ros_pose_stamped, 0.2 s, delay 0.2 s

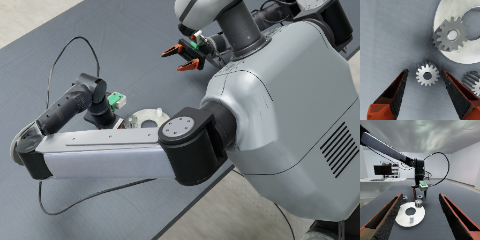R 384 -137 150, 13 97 22, 99 -13 0, 63. L 417 107 22, 5 -19 -98, -98 -20 -1, 63. Camera -390 706 1218, 43 -49 -76, -75 -66 0
right_pose: {position: {x: 0.3838, y: -0.1373, z: 0.1502}, orientation: {x: -0.471, y: -0.413, z: -0.588, w: 0.512}}
right_gripper: {position: 0.0630}
left_pose: {position: {x: 0.4170, y: 0.1073, z: 0.0220}, orientation: {x: 0.771, y: -0.629, z: 0.082, w: 0.059}}
left_gripper: {position: 0.0632}

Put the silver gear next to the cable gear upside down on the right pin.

right_pose: {position: {x: 0.3837, y: -0.1372, z: 0.1501}, orientation: {x: -0.471, y: -0.413, z: -0.588, w: 0.512}}
right_gripper: {position: 0.0640}
left_pose: {position: {x: 0.4159, y: 0.1038, z: 0.0178}, orientation: {x: 0.767, y: -0.634, z: 0.082, w: 0.060}}
left_gripper: {position: 0.0636}
